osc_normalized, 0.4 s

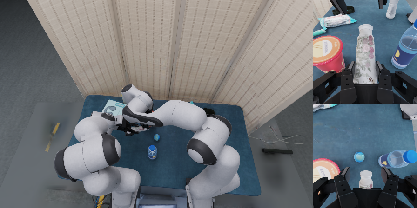R 358 107 240, -20 -35 -92, -98 7 19, 60. L 346 193 159, 5 -79 -61, -100 -4 -2, 38. Camera -101 44 1253, 52 2 -85, 4 -100 1

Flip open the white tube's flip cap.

[0.003, -0.003, 0.001, 0.000, 0.000, 0.000, -0.41, -0.001, -0.003, 0.001, -0.003, 0.000, 0.004, 1.00]
